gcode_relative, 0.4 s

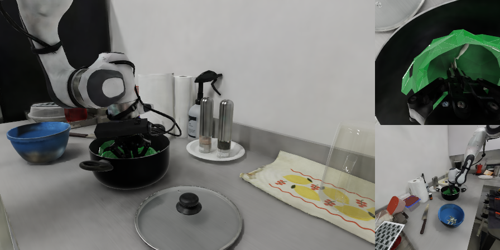R 586 -19 30, 10 -7 -99, -73 67 -12, 9. Camera 239 -596 368, 68 68 -29, 71 -70 2

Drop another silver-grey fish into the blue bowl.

G91 G1 X-15.8 Y30.5 Z63.1 A2.2 B2.2 C0.2 S0.0
